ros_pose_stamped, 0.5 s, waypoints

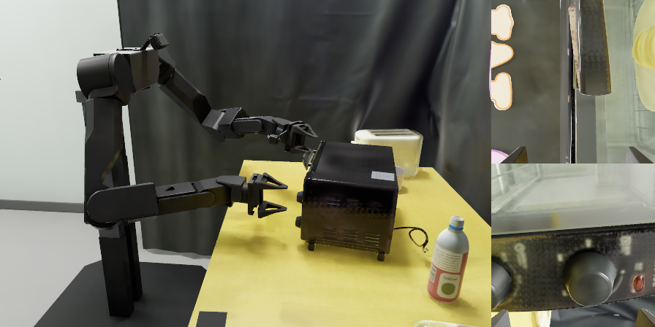R 502 -280 131, 99 -17 -1, 0 -8 100, 64. L 591 -16 204, 72 -69 -10, -11 2 -99, 50. Camera 504 -1269 589, -10 93 -34, 99 10 0
right_pose: {position: {x: 0.5020, y: -0.2797, z: 0.1310}, orientation: {x: 0.562, y: 0.436, z: 0.474, w: 0.518}}
right_gripper: {position: 0.0644}
left_pose: {position: {x: 0.5915, y: -0.0161, z: 0.2043}, orientation: {x: -0.310, y: 0.672, z: -0.626, w: 0.247}}
left_gripper: {position: 0.0501}

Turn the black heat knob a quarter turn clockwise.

right_pose: {position: {x: 0.5064, y: -0.2798, z: 0.1388}, orientation: {x: 0.557, y: 0.434, z: 0.478, w: 0.523}}
right_gripper: {position: 0.0651}
left_pose: {position: {x: 0.5299, y: -0.0599, z: 0.2046}, orientation: {x: -0.325, y: 0.688, z: -0.614, w: 0.209}}
left_gripper: {position: 0.0497}
